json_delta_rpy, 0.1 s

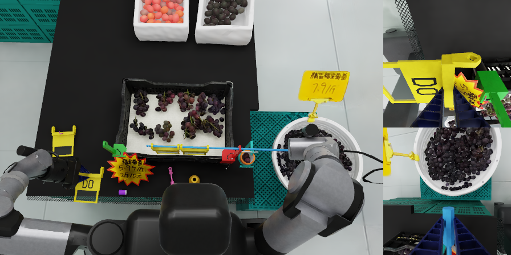R 322 -440 317, 19 -32 -93, -98 2 -21, 17. L 236 416 176, 2 -32 -95, 100 -5 4, 16. Camera 79 -8 1394, 29 -1 -96, 1 -100 2

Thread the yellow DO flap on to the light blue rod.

{"right": {"grip": 0.00}, "left": {"position": {"x": -0.6, "y": -24.8, "z": 15.7}, "rotation": {"roll": -1.4, "pitch": 1.7, "yaw": -0.8}, "grip": 0.00}}
